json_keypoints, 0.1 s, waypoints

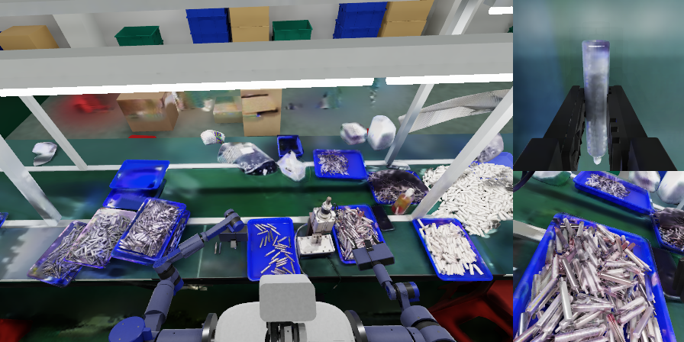R 456 -439 194, 93 -2 -36, 9 -95 28, 82. L 526 194 47, -3 0 -100, 1 100 0, 10. Camera -92 42 1310, 67 2 -74, -1 -100 -3
{"right": {"points": [344.5, -436.6, 237.2, 451.9, -390.6, 179.5, 461.0, -487.7, 208.5]}, "left": {"points": [528.7, 194.3, 167.5, 525.7, 209.1, 47.5, 525.3, 179.3, 47.5]}}

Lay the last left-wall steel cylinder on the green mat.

{"right": {"points": [344.8, -435.8, 237.7, 452.3, -389.9, 180.0, 461.2, -487.0, 209.1]}, "left": {"points": [523.8, 255.3, 147.7, 516.8, 265.5, 28.0, 516.5, 245.5, 27.9]}}
